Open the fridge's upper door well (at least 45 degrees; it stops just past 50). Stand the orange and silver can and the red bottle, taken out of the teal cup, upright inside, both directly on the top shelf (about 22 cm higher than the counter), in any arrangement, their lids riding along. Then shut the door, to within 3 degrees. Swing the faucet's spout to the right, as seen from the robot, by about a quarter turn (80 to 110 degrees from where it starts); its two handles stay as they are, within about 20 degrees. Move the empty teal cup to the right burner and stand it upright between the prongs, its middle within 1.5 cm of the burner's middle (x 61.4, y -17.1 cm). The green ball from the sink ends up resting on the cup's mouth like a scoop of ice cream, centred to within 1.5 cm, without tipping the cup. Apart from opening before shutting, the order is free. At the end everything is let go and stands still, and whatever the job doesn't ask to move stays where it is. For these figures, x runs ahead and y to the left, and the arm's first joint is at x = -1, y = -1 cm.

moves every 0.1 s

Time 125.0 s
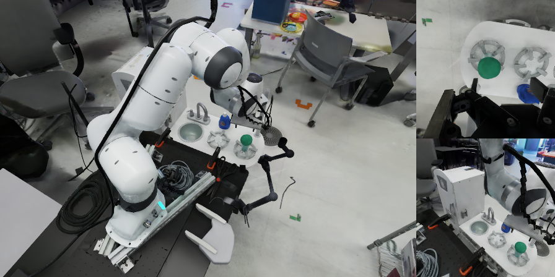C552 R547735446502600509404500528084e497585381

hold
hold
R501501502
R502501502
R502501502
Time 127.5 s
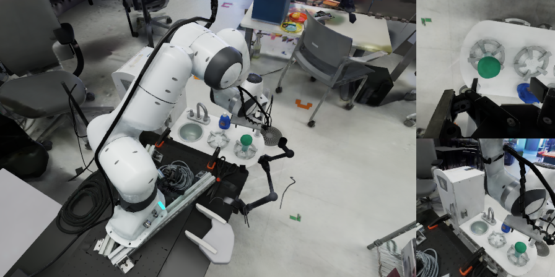C552 R547735447502599510404499528084e497585381

done
